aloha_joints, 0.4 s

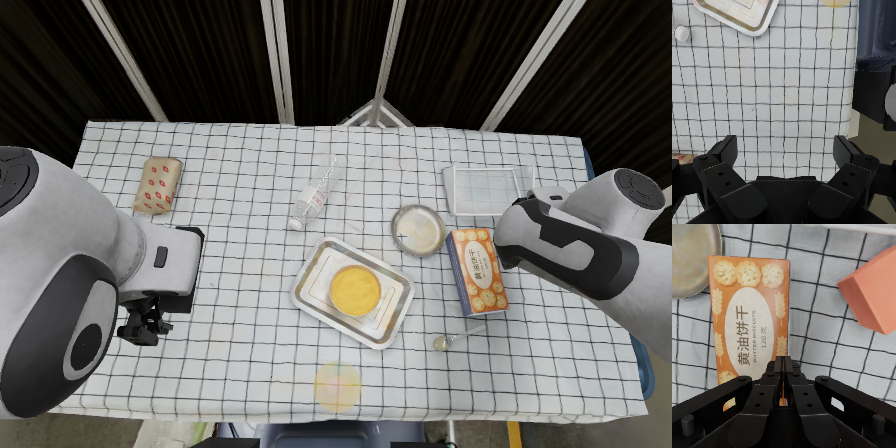R joints 12 9 -27 -140 12 146 -78, 464 -369 105, -1 5 -100, 15 -99 -5, 1. L joints -1 -41 -1 -154 -1 114 44, 331 241 304, 0 0 -100, -100 0 0, 85. Camera 226 23 843, 39 -3 -92, 3 -100 4
[-0.012, -0.707, -0.014, -2.687, -0.009, 1.982, 0.769, 1.00, 0.216, 0.157, -0.468, -2.448, 0.212, 2.557, -1.358, 0.02]

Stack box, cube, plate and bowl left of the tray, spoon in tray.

[-0.012, -0.707, -0.014, -2.687, -0.009, 1.982, 0.769, 1.00, 0.219, 0.167, -0.467, -2.444, 0.218, 2.561, -1.361, 0.00]
